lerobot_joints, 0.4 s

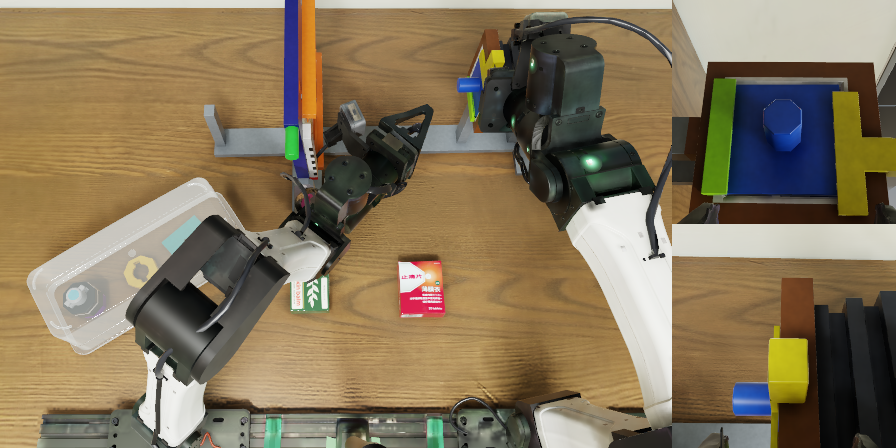R joints 12 81 74 -28 9 5, 428 -190 285, 82 1 -57, 1 -100 0, 36. L joints -39 115 54 61 1 -90, 421 -97 182, 76 -65 -1, 1 -1 100, 44. Camera 22 31 890, 33 -1 -94, 0 -100 1
{"right_j1.pos": 12.0, "right_j2.pos": 81.4, "right_j3.pos": 74.3, "right_j4.pos": -27.7, "right_j5.pos": 9.1, "right_j6.pos": 4.7, "right_grip.pos": 38, "left_j1.pos": -39.5, "left_j2.pos": 114.9, "left_j3.pos": 53.7, "left_j4.pos": 61.4, "left_j5.pos": 1.2, "left_j6.pos": -90.4, "left_grip.pos": 46}

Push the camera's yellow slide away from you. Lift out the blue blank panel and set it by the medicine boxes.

{"right_j1.pos": 12.0, "right_j2.pos": 81.4, "right_j3.pos": 74.3, "right_j4.pos": -27.7, "right_j5.pos": 9.1, "right_j6.pos": 4.7, "right_grip.pos": 38, "left_j1.pos": -39.3, "left_j2.pos": 119.6, "left_j3.pos": 58.4, "left_j4.pos": 62.0, "left_j5.pos": 4.8, "left_j6.pos": -90.2, "left_grip.pos": 47}
